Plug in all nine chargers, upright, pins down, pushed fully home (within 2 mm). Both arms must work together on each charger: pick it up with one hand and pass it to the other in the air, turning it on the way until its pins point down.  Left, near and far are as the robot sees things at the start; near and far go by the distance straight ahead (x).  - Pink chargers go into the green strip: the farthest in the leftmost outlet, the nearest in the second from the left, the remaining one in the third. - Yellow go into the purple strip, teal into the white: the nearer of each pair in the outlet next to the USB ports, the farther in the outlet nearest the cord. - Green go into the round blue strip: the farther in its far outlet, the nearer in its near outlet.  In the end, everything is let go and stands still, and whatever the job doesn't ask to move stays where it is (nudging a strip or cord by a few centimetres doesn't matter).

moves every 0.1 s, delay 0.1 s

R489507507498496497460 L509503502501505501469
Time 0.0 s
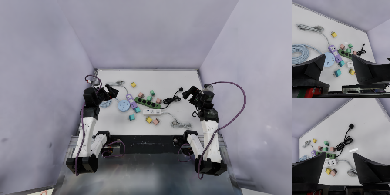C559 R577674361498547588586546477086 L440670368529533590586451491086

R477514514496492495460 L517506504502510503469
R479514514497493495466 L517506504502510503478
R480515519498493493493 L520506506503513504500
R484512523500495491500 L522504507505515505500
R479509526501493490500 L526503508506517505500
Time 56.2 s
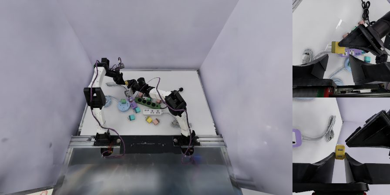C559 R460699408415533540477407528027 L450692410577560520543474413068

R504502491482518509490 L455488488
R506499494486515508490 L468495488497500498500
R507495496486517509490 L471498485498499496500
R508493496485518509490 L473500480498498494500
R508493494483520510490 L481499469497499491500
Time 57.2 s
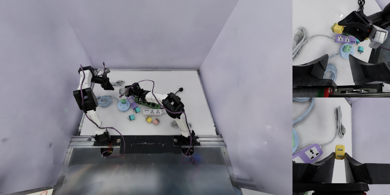C559 R460709402430542557507425565027 L433693392583553520545460420068

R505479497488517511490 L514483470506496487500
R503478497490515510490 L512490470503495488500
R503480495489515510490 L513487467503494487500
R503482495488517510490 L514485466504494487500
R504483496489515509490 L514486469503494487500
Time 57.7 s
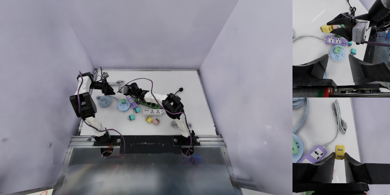C559 R461709401437546562524435572027 L437692380587543524543455422068

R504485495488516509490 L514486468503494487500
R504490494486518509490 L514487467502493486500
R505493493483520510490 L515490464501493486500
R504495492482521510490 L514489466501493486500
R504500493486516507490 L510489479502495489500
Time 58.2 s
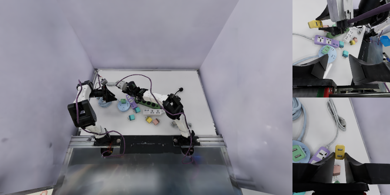C559 R461704400444550566544450575027 L442691366590532530543450425068

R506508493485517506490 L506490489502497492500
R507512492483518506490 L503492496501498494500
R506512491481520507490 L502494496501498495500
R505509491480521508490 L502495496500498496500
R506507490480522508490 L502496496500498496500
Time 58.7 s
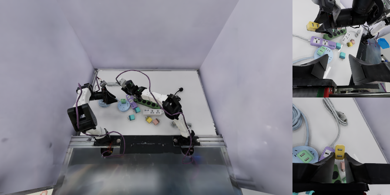C559 R462706398452558566561468572027 L443689365591528532542449425068

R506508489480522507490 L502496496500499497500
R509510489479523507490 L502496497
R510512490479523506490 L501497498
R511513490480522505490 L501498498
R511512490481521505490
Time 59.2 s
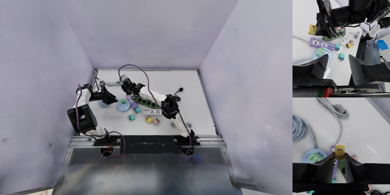C559 R461707395460567562579491561027 L444688364591525533541449425068

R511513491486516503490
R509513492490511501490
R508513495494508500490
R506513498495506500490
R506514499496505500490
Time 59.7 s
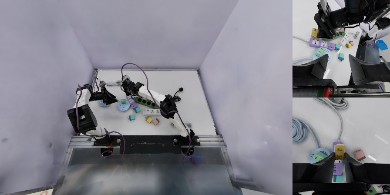C559 R463711393464573559586500552027 L444688364591525533541448425068

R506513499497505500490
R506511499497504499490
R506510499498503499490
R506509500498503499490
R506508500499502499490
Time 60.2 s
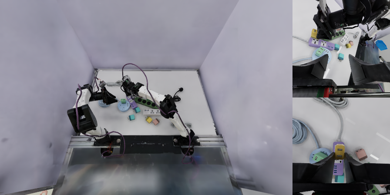C559 R463712393465573558587502550027 L444688364591525533541448425068

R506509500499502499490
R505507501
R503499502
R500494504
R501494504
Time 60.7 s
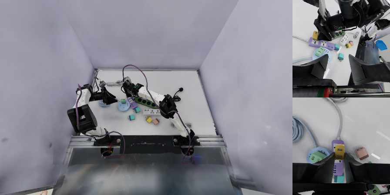C559 R464715392467575557587502549027 L444688364591525533541448425068

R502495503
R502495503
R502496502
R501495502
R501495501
